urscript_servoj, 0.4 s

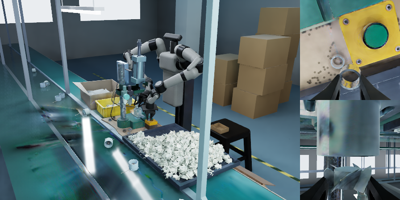R joints -65 34 -113 -124 -114 25 -72, 344 37 140, 85 21 -48, -24 97 -1, 41. L joints -56 72 -75 -118 -5 12 -58, 349 194 92, -6 -19 -98, -93 37 -2, 20. Camera 1281 1545 823, -54 -77 -34, -82 57 0
servoj([-1.1407, 0.5964, -1.9778, -2.1555, -1.9865, 0.4409, -1.2616]) # right
rq_move(138) # right
servoj([-0.9818, 1.2627, -1.3017, -2.0571, -0.0952, 0.2033, -1.0107]) # left
rq_move(198) # left

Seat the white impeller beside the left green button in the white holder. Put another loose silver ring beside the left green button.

servoj([-1.1370, 0.5959, -1.9747, -2.1506, -1.9911, 0.4374, -1.2562]) # right
rq_move(152) # right
servoj([-1.0071, 1.2978, -1.3304, -2.1294, -0.0528, 0.3182, -0.9850]) # left
rq_move(209) # left
